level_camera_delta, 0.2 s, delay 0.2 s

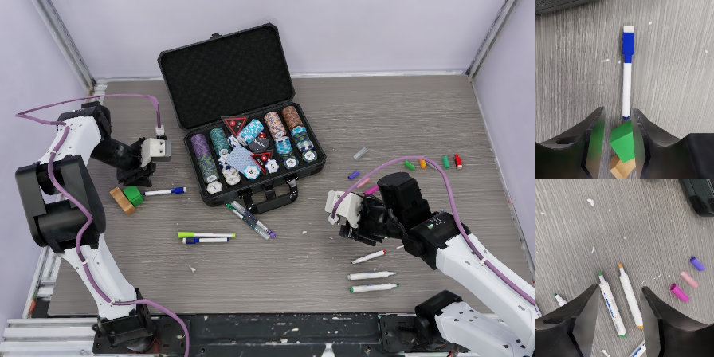R 159 841 379, -59 69 42, 25 -34 91, 39. L -317 878 518, 55 83 10, 12 4 -99, 24. Camera 951, -3 86 50, 100 3 0

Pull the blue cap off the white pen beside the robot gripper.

R491488511507498502501 L501506494496501498499
